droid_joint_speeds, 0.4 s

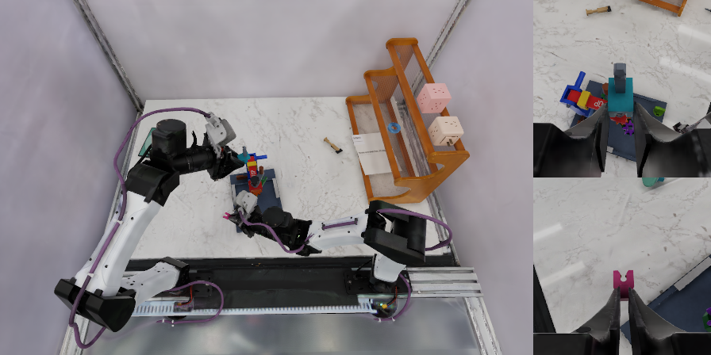R joints 71 98 43 41 10 1, 173 136 126, 46 86 -22, 88 -47 0, 7. L joints -22 62 71 -35 38 19, 250 103 326, 43 -83 -34, -89 -45 -3, 20. Camera -167 28 953, 50 0 -87, -1 -100 -1

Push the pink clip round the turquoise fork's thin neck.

[-0.13, -0.50, -0.26, -0.24, -0.05, -0.01, 1.00, 0.00, 0.00, 0.00, 0.00, 0.00, 0.00, 1.00]
